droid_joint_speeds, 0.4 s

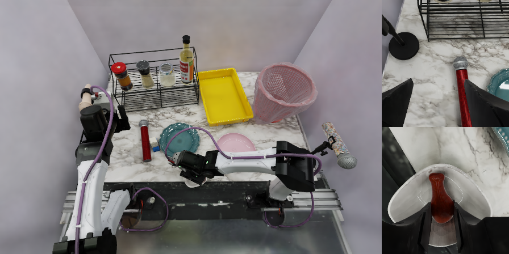R joints 74 98 59 -30 3 5, 97 18 25, 14 32 -94, 92 -38 1, 32. L joints 7 46 47 -27 0 0, 285 343 230, 89 12 -44, 13 -99 0, 72. Camera -113 44 852, 49 -1 -87, -1 -100 0

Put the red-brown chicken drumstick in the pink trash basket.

[-0.18, -0.34, 0.38, -0.67, 0.04, 0.03, 1.00, 0.00, 0.00, 0.00, 0.00, 0.00, 0.00, 0.17]
